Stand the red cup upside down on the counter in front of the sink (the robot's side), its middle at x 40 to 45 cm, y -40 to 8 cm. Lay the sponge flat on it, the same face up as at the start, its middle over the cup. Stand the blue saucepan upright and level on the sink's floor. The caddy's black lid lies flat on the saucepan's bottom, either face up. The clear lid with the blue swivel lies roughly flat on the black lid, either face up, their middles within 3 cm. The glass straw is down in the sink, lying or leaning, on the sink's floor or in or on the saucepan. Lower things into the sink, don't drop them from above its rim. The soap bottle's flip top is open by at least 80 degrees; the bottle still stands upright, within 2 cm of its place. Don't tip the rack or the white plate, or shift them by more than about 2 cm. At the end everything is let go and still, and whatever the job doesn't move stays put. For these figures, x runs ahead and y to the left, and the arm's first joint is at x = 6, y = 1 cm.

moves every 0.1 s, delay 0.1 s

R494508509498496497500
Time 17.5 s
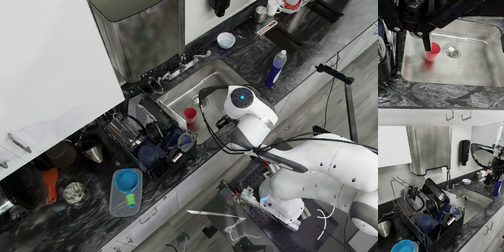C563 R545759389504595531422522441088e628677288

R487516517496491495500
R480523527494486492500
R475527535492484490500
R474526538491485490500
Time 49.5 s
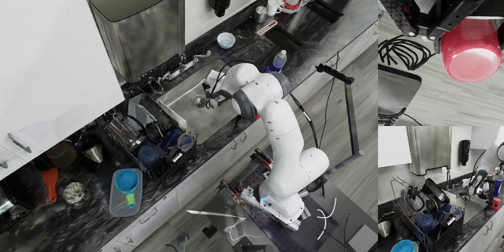C563 R600828440582544464460500408067e567709388

R500499499499500500521
R500499499499500500521
R501499499499500500515
R501499499499500500505
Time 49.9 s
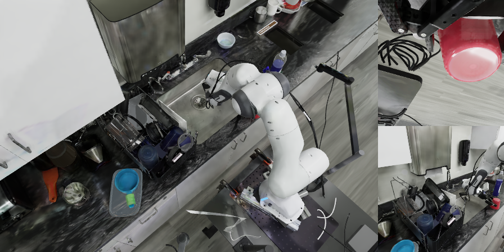C563 R600828440582545464460500409088e567709388

hold
hold
hold
hold
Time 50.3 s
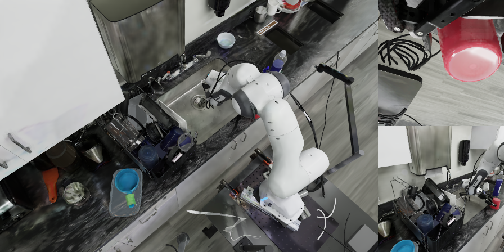C563 R600828440582545463460499409088e568709388

hold
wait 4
R497485502
R493471504
R489453514500498501500
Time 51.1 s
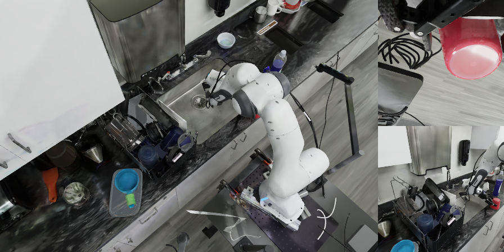C563 R600827439582544463459499409088e568708388

R486441523500495502500
R489451536498491505500
R494466545497488506500
R499482550495486507500
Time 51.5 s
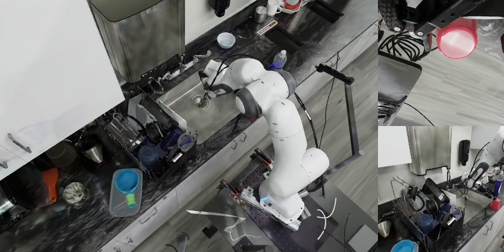C563 R597812445581547465463495407088e570702385

R503494553494485507500
R504501556493484507500
R503505557493485507500
R502509559492483506460
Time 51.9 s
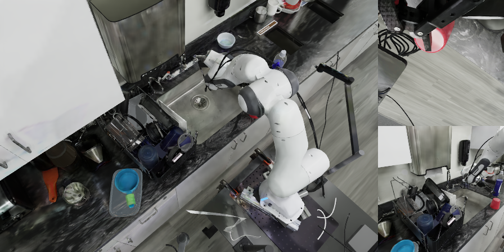C563 R597806457581552473476486404088e572701385

R501512561491482506460
R499514553493484505460
R499516554491483504460
R499517556490481504460
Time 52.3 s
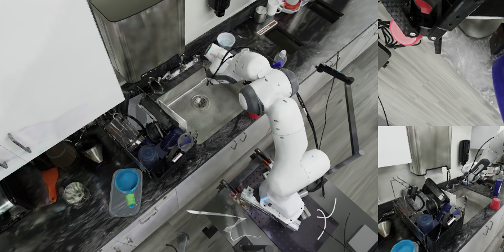C563 R598806472581556480494475403055e574705389

R499516547492484503460
R499518548491483503460
R500519551490481503464
R500520555488478503474
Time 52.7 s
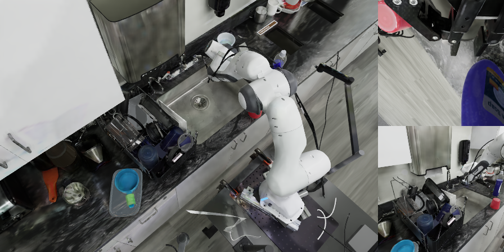C563 R599808483581557487510465407016e575710392

R501522557487477502484
R503524557486476502493
R505525556486476501500
R509525555486476501500
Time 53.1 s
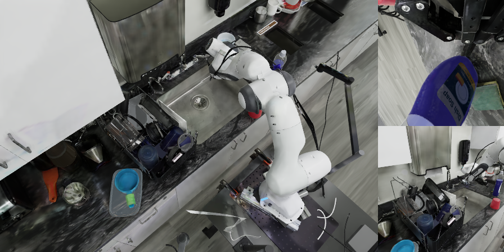C563 R600810494581559495528454416000e576716395

R512525554486476501500
R519525552486476500500
R524525550486476500500
R517521539490481500500
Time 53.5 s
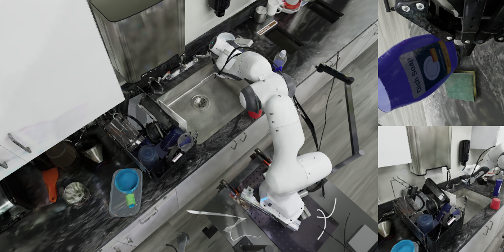C563 R607815508580560505547441434000e580724399

R521520534491483499500
R524519531492482498500
R522518528493483498500
R526519526493484498500
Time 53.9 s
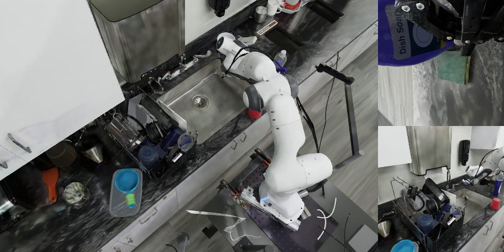C563 R615818516579560511556436447000e585727402

R526518523493485497500
R523517521494486497500
R519516519495488497500
R510514516497490498500
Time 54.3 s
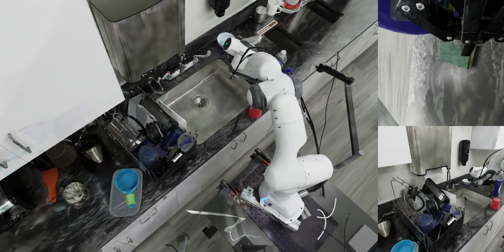C563 R625820520579560515560432458000e589729403

R507513515497491498500
R505512514498492498500
R505512514498492498500
R506512514498492498500
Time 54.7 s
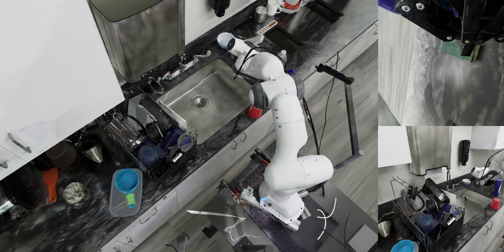C563 R628821521578560516561431462000e591729403

R506512514498492498500
R506512514498492498500
R505512514499493498500
R503512513499493498500
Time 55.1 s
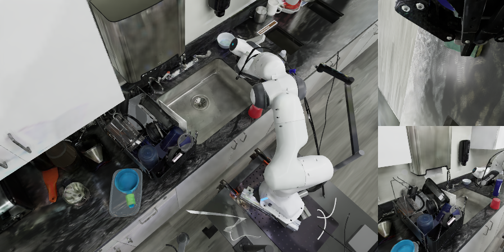C563 R631821522578560517562429466000e592729404

R500511512500494498500
R497511511500495498500
R496510510500495498500
R496510510500495498500
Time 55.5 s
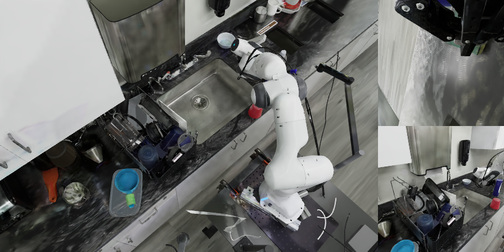C563 R632822523578560518563429468000e593730404

R495510510501496498500
R496509509501497498500
R497506507
R497502505
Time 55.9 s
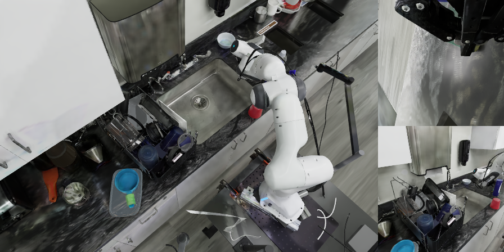C563 R631825525578559521563428470000e593732404

R498499503
R500497501
R501497499
R502498498
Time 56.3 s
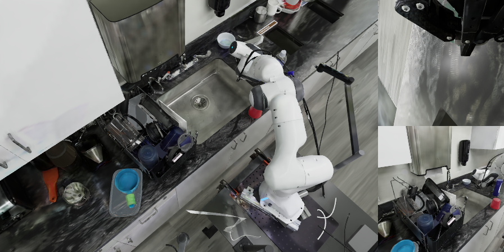C563 R631824526578558522562428469000e592734404

R501500497
R500500497
R500500497
R503502496
R505503496
R508505496
R510506496
R511507496
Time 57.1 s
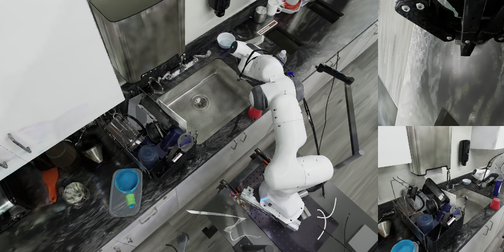C563 R632825526579558521562428469000e592734404

R508506497
R507507498500501501500
R507507499
R508508499
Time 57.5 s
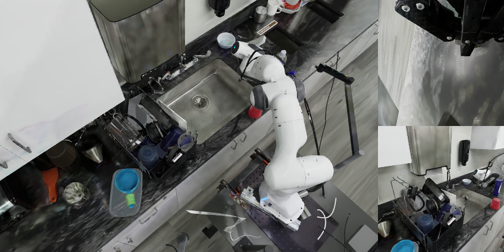C563 R634825525579558520562427469000e593734405

R510508499
R510509500
R508507501
R507508501
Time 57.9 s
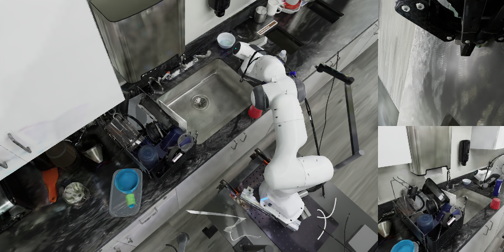C563 R637827524579558520561427469000e594735405

R507508501501501501500
R508508501
R509508501
R509509502
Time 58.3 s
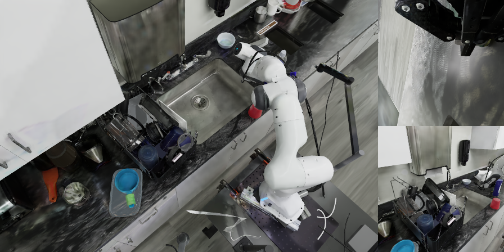C563 R639828524579558519561427469000e595736405

R507507503
R506508503
R506509503
R506510503
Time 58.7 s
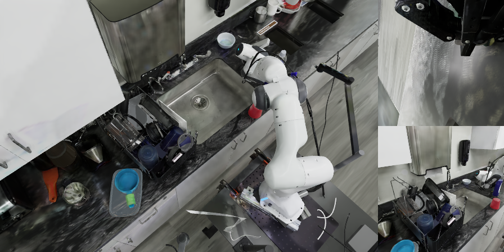C563 R641829523579558518561427469000e596736405

R505512504
R504513504
R502513504
R501514505
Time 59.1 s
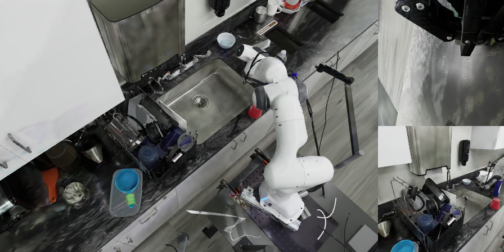C563 R642831523579558518561427469000e596737405

R501511505
R501508505
R502505505
R501504504
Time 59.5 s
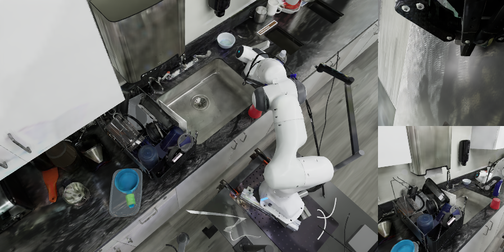C563 R642833523579558518561427470000e596739405

R501504504
R501504503
R501504503
R501504502
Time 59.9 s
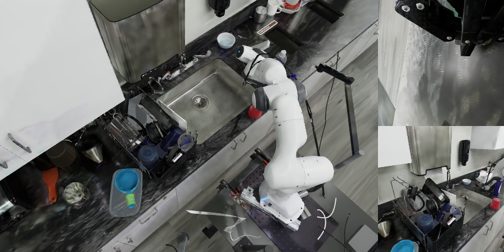C563 R642834524579558519561427469000e596740405

R500503501
hold
hold
hold
